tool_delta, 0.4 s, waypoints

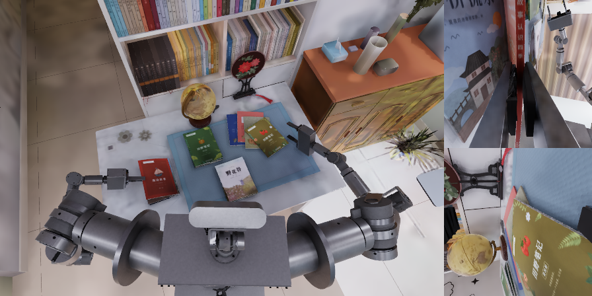R 422 1276 795, -56 35 75, 21 94 -28, 95. L -378 1263 483, 93 33 16, 32 -95 6, 5. Camera 1358, 2 88 47, 100 -2 0

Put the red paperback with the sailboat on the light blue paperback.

R498512504500500500501 L498487503517499501528
